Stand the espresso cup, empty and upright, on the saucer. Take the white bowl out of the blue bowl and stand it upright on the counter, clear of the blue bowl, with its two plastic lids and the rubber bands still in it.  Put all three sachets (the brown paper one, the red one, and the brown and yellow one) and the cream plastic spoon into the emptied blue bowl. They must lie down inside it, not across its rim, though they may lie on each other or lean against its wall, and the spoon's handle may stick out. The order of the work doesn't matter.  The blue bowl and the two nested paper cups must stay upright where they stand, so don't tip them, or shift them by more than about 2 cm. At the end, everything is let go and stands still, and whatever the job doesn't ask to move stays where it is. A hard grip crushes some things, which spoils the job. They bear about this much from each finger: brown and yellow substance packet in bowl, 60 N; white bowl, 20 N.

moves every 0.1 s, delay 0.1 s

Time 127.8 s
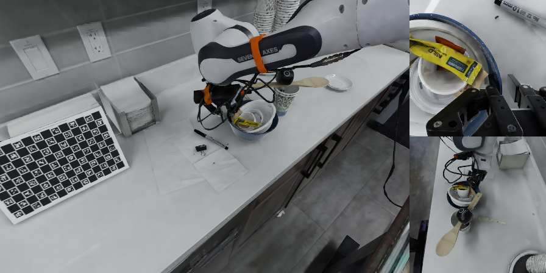C547 R523635395525597496405525516024e598535328

R501498502
R501498502
R501499502
R501499501
R501499501
R501499501
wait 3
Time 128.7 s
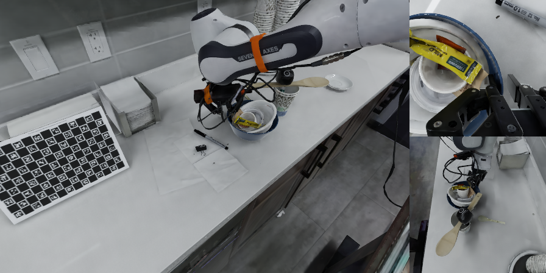C547 R524634395525597496405526516024e598535328

hold
R497488502
R494476502
R493464502500499501500
R494457501
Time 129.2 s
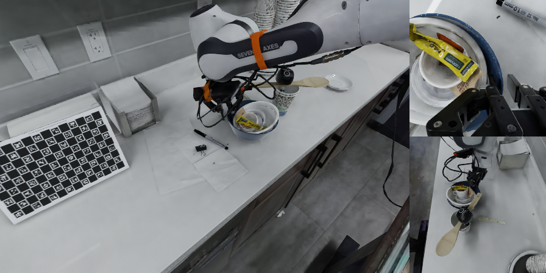C547 R523631395526596496405526516024e599534328

R504450500500497508500
R514446499500495514500
R530457496500494518500
R544469492499493520500
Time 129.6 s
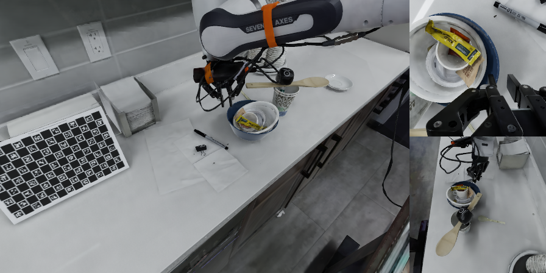C547 R522616397520598498403520514024e603527326

R546484487498494517500
R551496483497494517500
R551503481497494518500
R549506481498494518500
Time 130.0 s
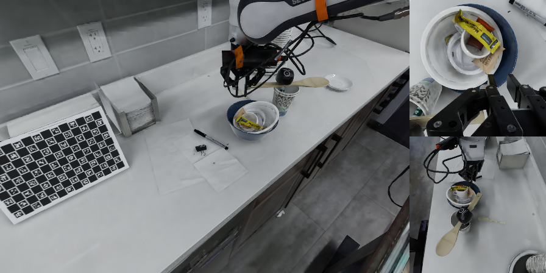C547 R534609397505600500401505509024e618511321

R552504482498494519500
R551502483499495519500
R548500485499495519500
R536498487500496515500
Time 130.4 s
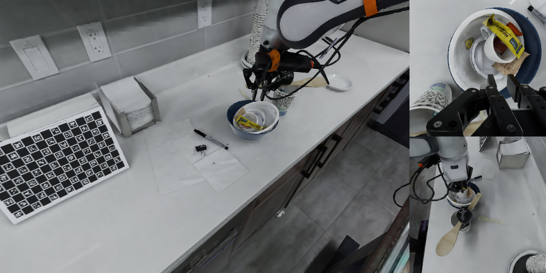C547 R548611395491600498400491504024e632502316

R530497489501497513500
R524497491501498512500
R520498493501498512500
R519498496501498511500
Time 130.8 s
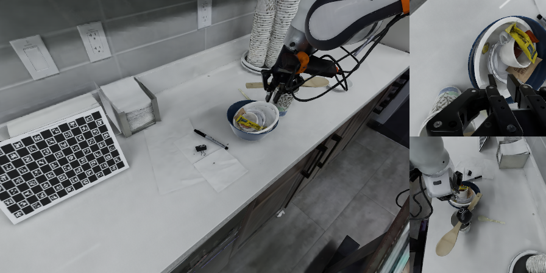C547 R557611392481598497402481500024e642498312

R516497498501499509500
R514497499502499508500
R511496500502499507500
R510497500502499507500
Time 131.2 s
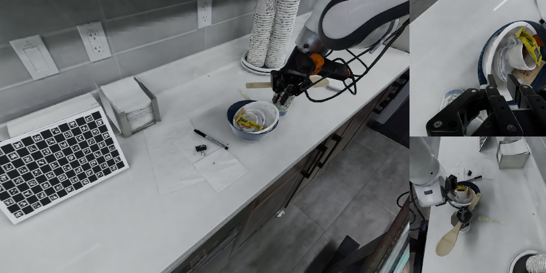C547 R562611391476597497403476498024e647497310

R510497501501500507500
R509497502501500507500
R506497503502500506500
R503496503502500505500
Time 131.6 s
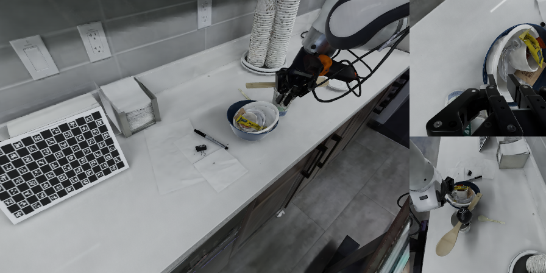C547 R565611390473596496404473497024e649496309

R501496503502501504500
R500496503502501504500
R500497503502501504500
R500497503502501503500
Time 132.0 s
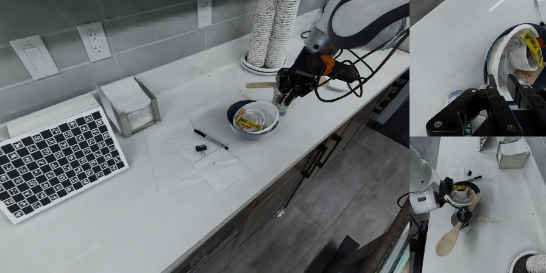C547 R565611390471596497404471497024e650496309

R501498501
hold
hold
hold
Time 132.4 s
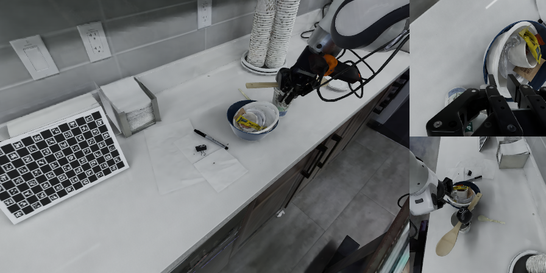C547 R566610391469595498405469497024e651496308

hold
hold
hold
hold
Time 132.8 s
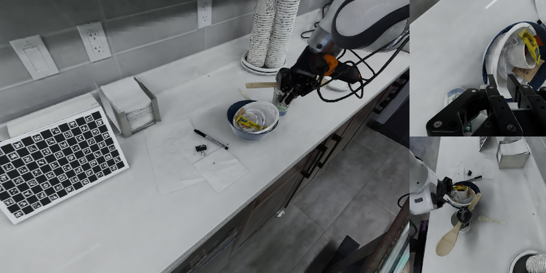C547 R565610390469595499405469497024e651496308

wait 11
R497511500499502502500
R494519500499503503500
R494521500500503503500
R494522499
R494519499
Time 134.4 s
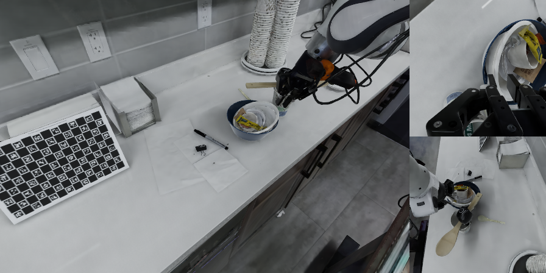C547 R564614390467594499406467501024e649496309

R495512498
R495511499
R494509499
R494509499
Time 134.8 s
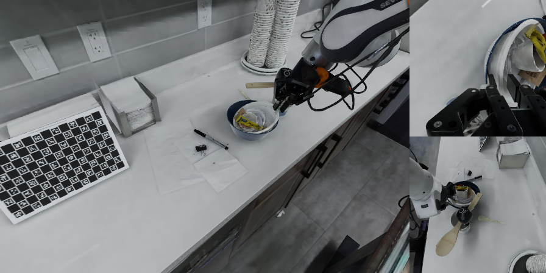C547 R563619390467594499406467502024e646497311

R494510498
R493510499
R493510499
R493508499
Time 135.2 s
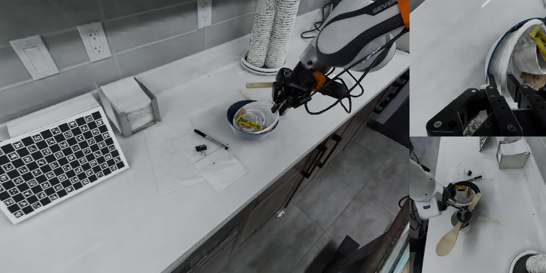C547 R563622390466594499406466502024e644497312

R494505499
R495502500
R495499500
R495498500
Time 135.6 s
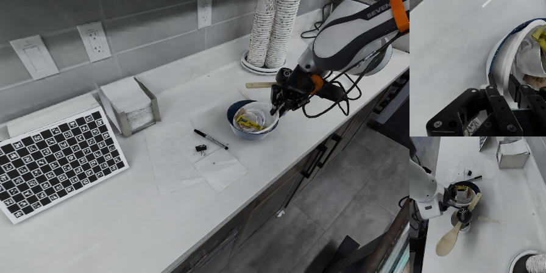C547 R562624390467594499406467502024e643498313

R495498500
R496498500
R497499501
R499499502
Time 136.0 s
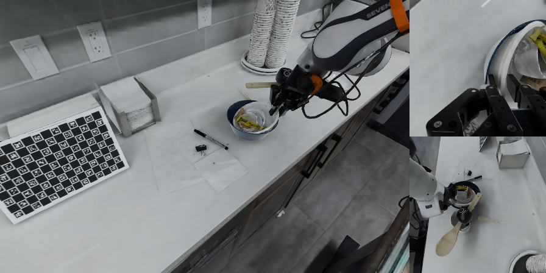C547 R561623390466594499406466501024e643498312

R500500502
R501500502
hold
hold
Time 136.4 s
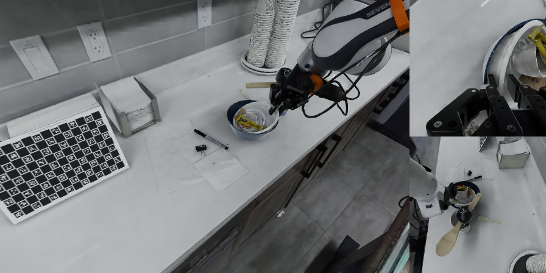C547 R561623390466594500406466500024e643498312

hold
hold
hold
R500500499500500500485
R500500499500500500485
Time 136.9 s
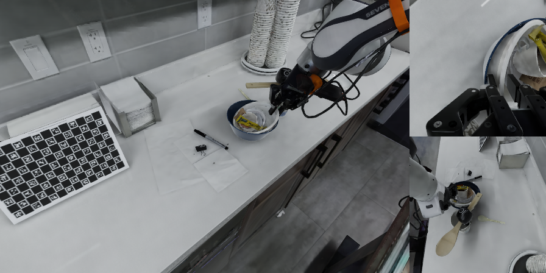C547 R561623390466594500406466500022e643498313

R500500500500500500488
hold
hold
hold
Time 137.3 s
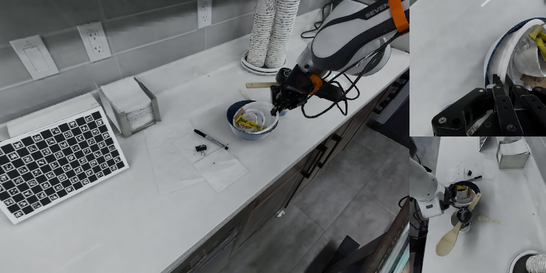C547 R561623390466594500406466500009e642498313

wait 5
R500498500500500506500
R500497501500500511500
R500496502500500515500
R504496502500500516500
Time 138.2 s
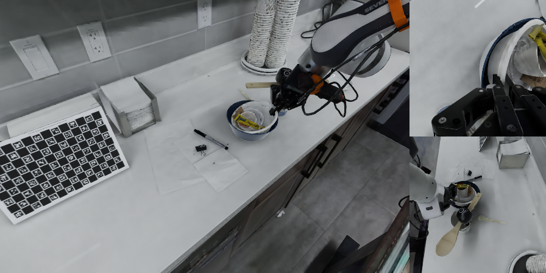C547 R559623390460591499409460501009e642498313

R505495500501500518500
R505494498501500520500
R505492495501500521500
R505490492501499521500
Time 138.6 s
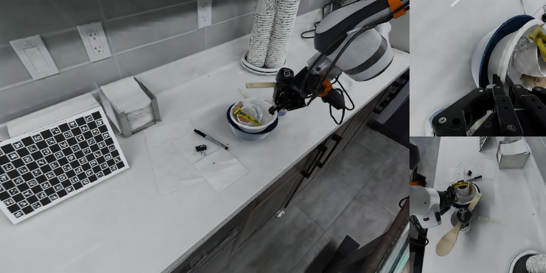C547 R559623391443582500418443501009e643498313

R504486490500499516500
R504483488500499512500
R503478485500499507500
R503475481500499505500
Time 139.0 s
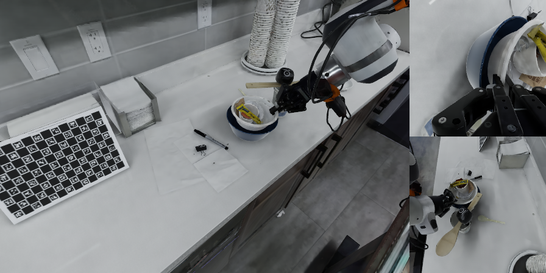C547 R559622391432573501427432500009e645498313

R503470479499499503500
R503467476
R501468473
R500469472
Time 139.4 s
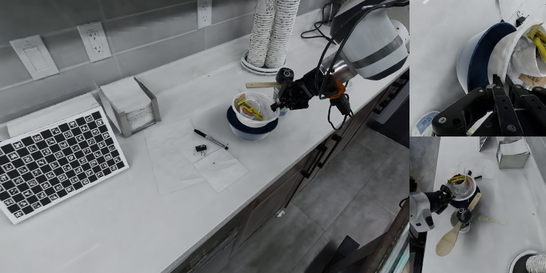C547 R558616388429571501429429499009e649496310

R494476469499494500500
R490483467499488499500
R483490465499482499500
R478496464498480498500
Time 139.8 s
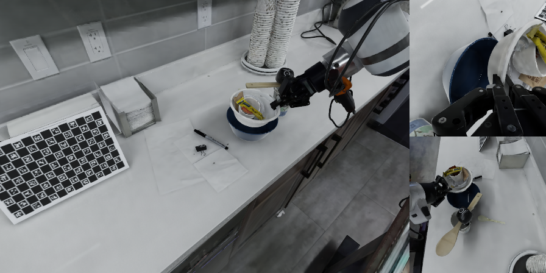C547 R555610381429570495430429493009e653495306

R474497467498478498500
R470500470499478498500
R469502472499477498500
R468504473500477498500
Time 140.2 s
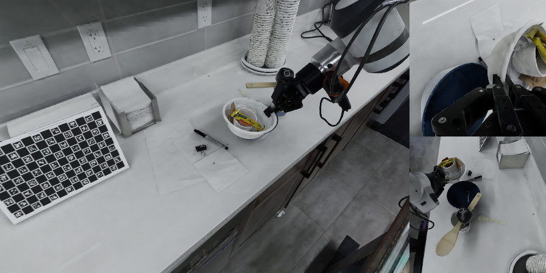C547 R547608371431570480433428480009e650496307

R468505474500476498500
R468505474500476498500
R469505474500476498500
R469505475501476498500
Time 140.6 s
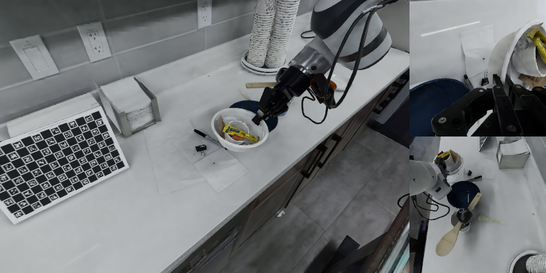C547 R537609363438570464440428465009e643498311

R469505475501476498500
R469505475500476498500
R469505474500476498500
R470506475500476498500
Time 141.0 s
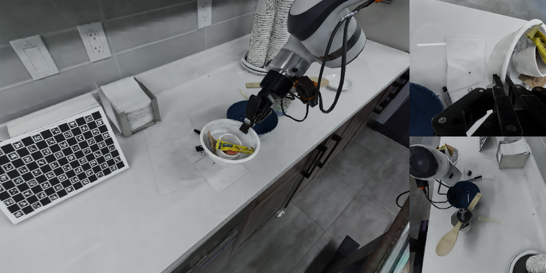C547 R527609354447570452450428452009e635501314

R470506475500476498500
R470506476500476497500
R470505476501476497500
R470505477501476497500
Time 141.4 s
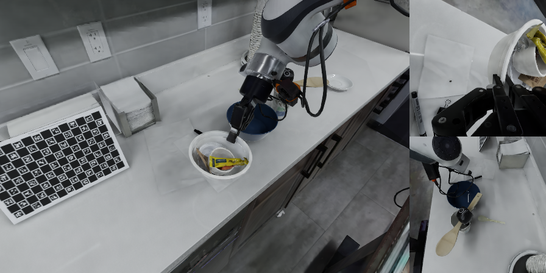C547 R518610346459570441462428441009e626506318

R471507478501476498500
R472508479500476498500
R477515484500479498500
R480520488500483497500
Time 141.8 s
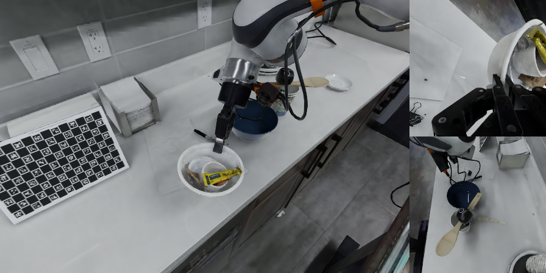C547 R509611338474570434477429434009e616512321

R488529494501489497500
R493534498501493497500
R499527501500496498500
R501525503501497498500
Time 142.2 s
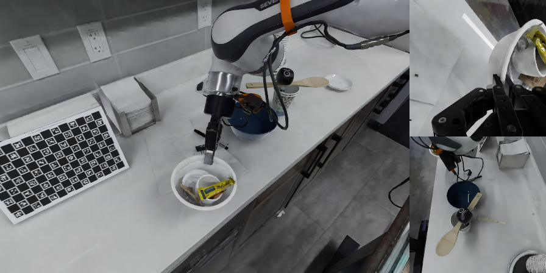C547 R504619335481570431483429432009e609520324

R502521504
R501519504
R501517504
R501515503
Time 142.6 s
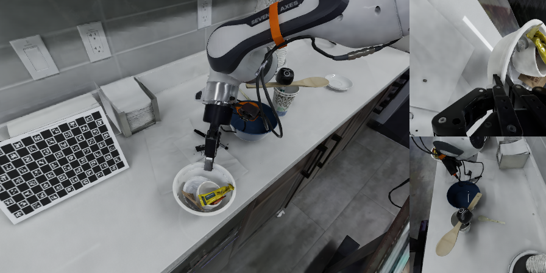C547 R504625335483570431484429432009e606523325

R501513503
R501512502
R501509502
R501508502
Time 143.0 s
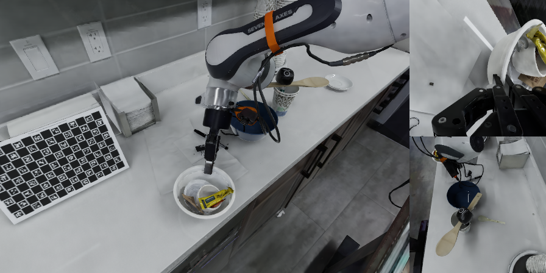C547 R504629335483570431484429432009e605524326

R501508502
R501508503
R501506503
R501504502
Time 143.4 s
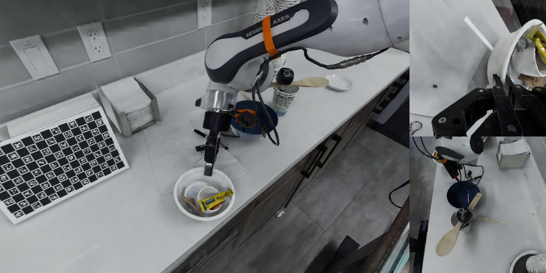C547 R504631335483570431484429431009e604525326

R501502502
R501501502
R501501502
R501501502
R501501502
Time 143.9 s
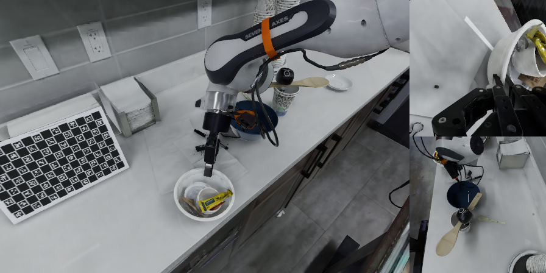C547 R504632335483570431484429431009e604526326

R502500502
R501500502
hold
hold
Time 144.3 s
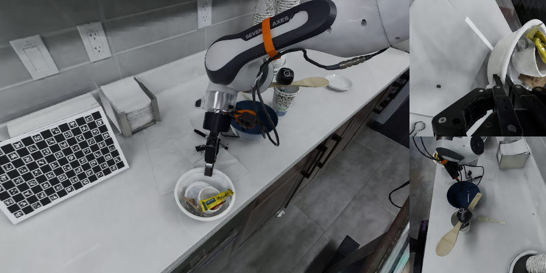C547 R504632336484571431485429431009e604526327

hold
hold
hold
hold
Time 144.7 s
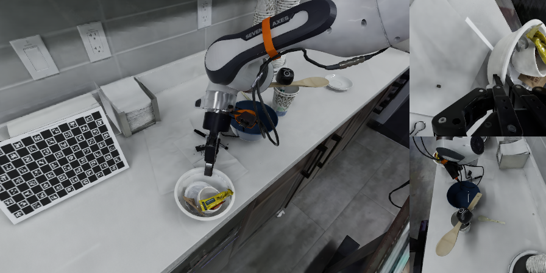C547 R504632336484571431484429431009e604526327

hold
hold
R502494506500500500533
R503488512500500500533
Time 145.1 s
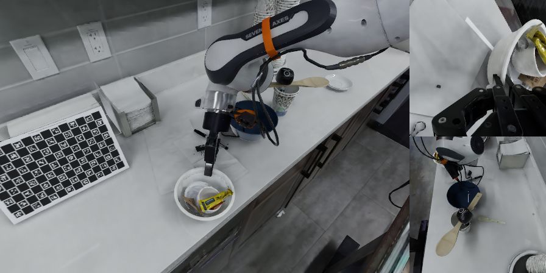C547 R504632336484571431484429431010e605526327

R505483517500500500530
R508479519499500500521
R509476516502496500512
R510474512506492501500
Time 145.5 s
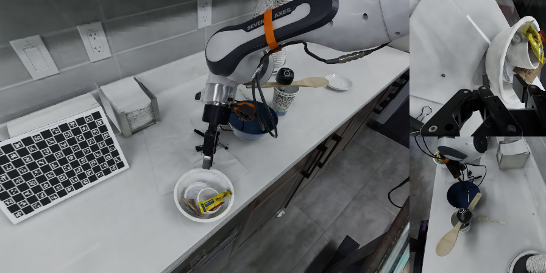C547 R504628340483571432484430431041e605526328

R509471506511487501500
R508469501514483502500
R507470495516481503500
R507473492517480504500
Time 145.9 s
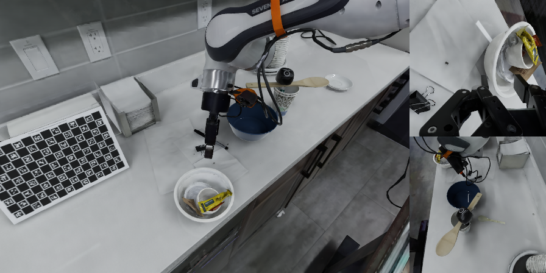C547 R505621344489578438492437423042e607523327

R508480485518479505500
R509487480518478505500
R509494475518478506500
R511499471518478506500
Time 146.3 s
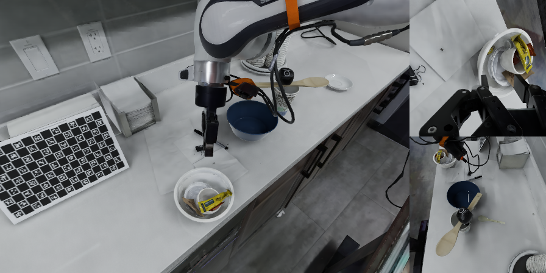C547 R504614340497587451509452413042e608519320

R514501469518479505500
R515501469518479505500
R516500469518478505500
R516499469517478506500
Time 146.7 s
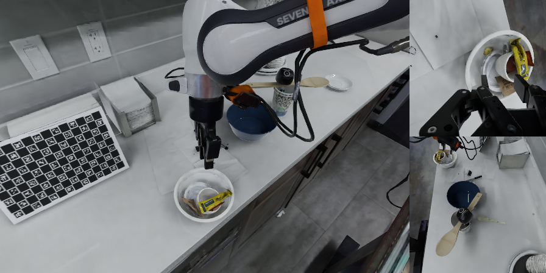C547 R503614331502595469528469409042e609515313

R517499471516479505500
R517500474514481505500
R517500479512484504500
R516501487508488503500
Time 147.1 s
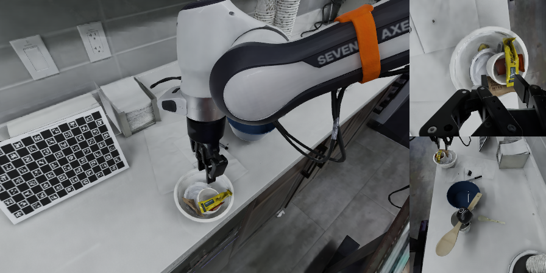C547 R503613322502599485545486412042e613510306

R515501491507490502500
R514501493506491502500
R513501493506491502500
R513501490506491502500
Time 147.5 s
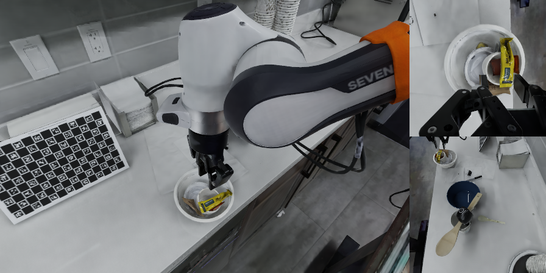C547 R503613319502600493552493415042e615508303

R513501490505492502500
R513501489505492502500
R512501492504494501500
R512501495503495501500
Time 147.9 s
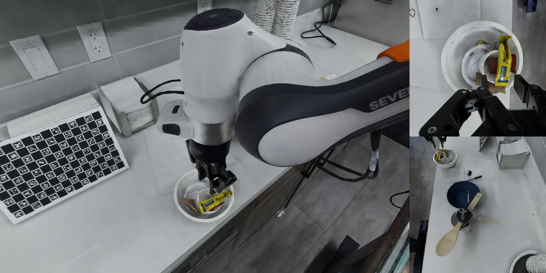C547 R503613316500600498558498418042e616507302

R512501498502497500500
R512501500
R511501500
R511501500
